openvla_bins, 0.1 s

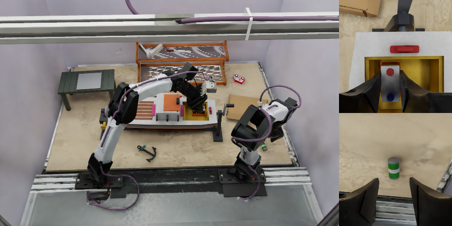R 440 121 1370, -7 37 93, 98 -14 12, 53. L 149 -24 1398, 73 47 50, -2 74 -67, 28. Camera 1172, 0 -66 -75

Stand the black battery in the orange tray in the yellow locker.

128 128 128 128 128 128 152 129 128 128 128 128 128 0
